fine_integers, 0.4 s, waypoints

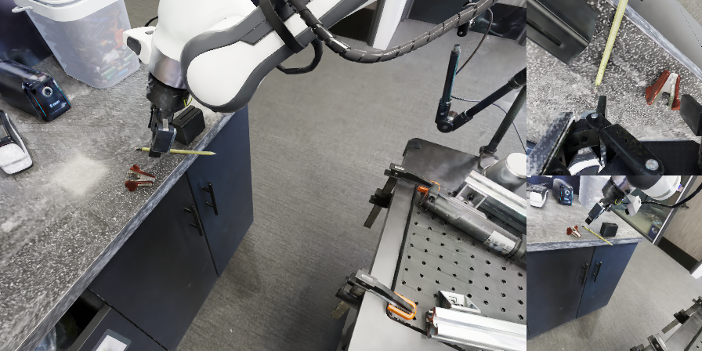R 810 97 80, 35 24 -91, -66 75 -5, 69. Camera 400 382 535, 30 -54 -79, -87 -49 0
80994,9668,8016,-9739,25323,1437,6930

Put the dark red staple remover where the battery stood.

80800,13611,8122,-6197,25807,1268,6971
